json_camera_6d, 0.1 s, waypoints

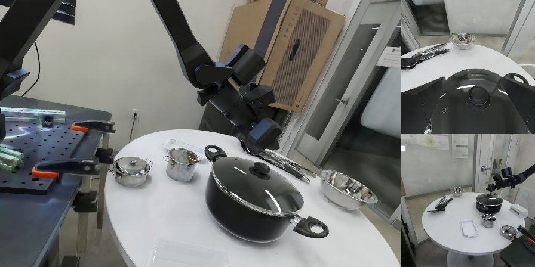R 161 11 540, 68 55 48, 27 42 -87, 86. Camera 391, 27 -89 -36
{"arm": {"position": [0.161, 0.011, 0.540], "rotation": [0.679, -0.721, -0.140, 0.269, 0.421, -0.866], "gripper": 0.086}}

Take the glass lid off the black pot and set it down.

{"arm": {"position": [0.166, 0.046, 0.545], "rotation": [0.664, -0.730, -0.161, 0.250, 0.420, -0.872], "gripper": 0.086}}
